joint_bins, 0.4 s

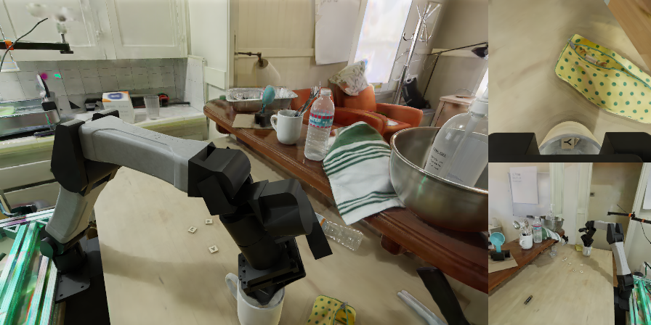R joints -52 125 119 -59 -10 -20, 311 -376 76, 39 -23 -89, -50 -86 0, 21. Camera 125 -590 488, 48 74 -47, 85 -53 3

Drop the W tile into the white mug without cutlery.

137 131 176 89 135 147 76
